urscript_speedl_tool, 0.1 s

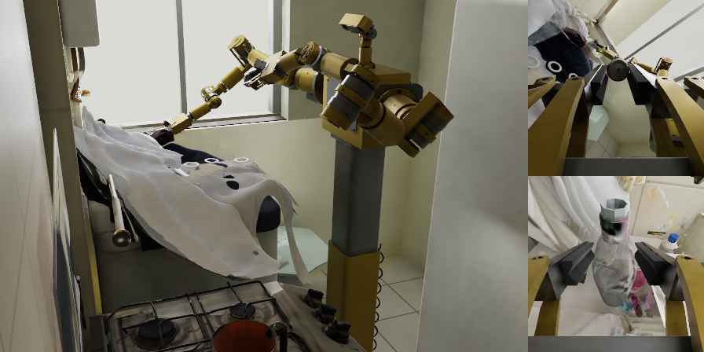R -541 709 2376, -83 44 -33, -40 -8 91, 55. L -47 316 1824, -46 33 82, 40 -75 53, 27. Camera 854, 0 34 94, 100 0 0

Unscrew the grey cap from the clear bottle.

speedl(in_tool([-0.289, -0.004, 0.159, -0.07, -0.02, 0.11]), a=5) # right
rq_move(228) # right
speedl(in_tool([0.000, 0.000, 0.000, 0.00, 0.00, 0.00]), a=5) # left
rq_move(255) # left
